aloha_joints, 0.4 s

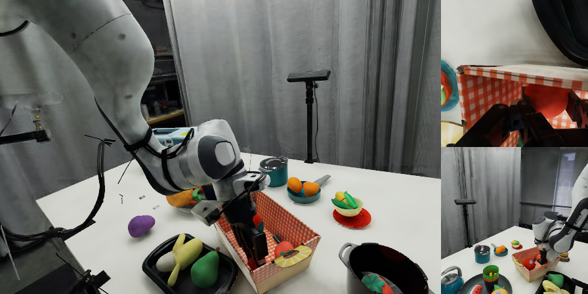R joints -17 28 -1 -127 -41 147 40, 481 -212 37, -15 -35 -93, 36 86 -38, 41. Camera 186 -465 464, 66 68 -31, 67 -72 -16
[-0.295, 0.494, -0.022, -2.209, -0.709, 2.567, 0.695, 0.47]

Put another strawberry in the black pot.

[-0.323, 0.339, 0.027, -2.180, -0.586, 2.403, 0.548, 0.02]
